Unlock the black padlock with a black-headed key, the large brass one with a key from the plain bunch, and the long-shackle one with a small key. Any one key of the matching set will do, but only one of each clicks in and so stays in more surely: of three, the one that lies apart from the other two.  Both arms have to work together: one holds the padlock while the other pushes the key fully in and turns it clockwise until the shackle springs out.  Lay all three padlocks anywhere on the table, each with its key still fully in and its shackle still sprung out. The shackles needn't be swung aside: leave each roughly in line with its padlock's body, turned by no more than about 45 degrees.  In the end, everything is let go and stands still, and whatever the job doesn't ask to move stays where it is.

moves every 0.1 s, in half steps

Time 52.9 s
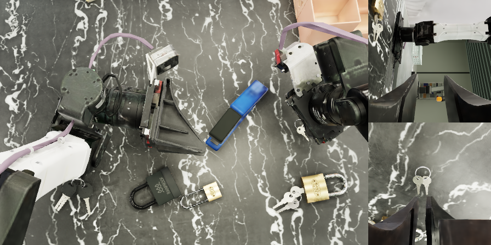C576 R553682293485596523581498559010 L505656279599500484500400502030

R511532503487504498500
R511530498489504497500
R511524498492504498500
R509518495492504498500
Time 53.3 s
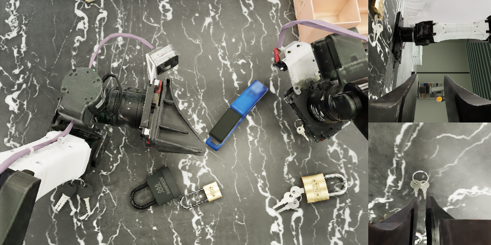C576 R554684294486597521581499558010 L505656279599500484500400502030

R509518495493502500500
R509518495493502500500
R509518495493502500500
R509516495495502499500
R505510497
R502504496
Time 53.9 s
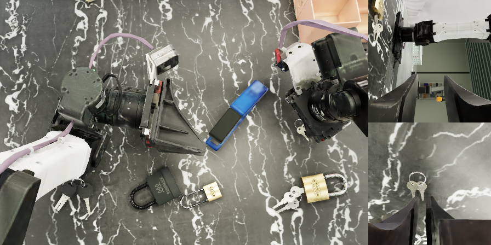C576 R555686293487597519582500557010 L505656279599500484500400502030

hold
hold
hold
R501502497
R501502497
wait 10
R501504497
R500506500497500499500
R500508500
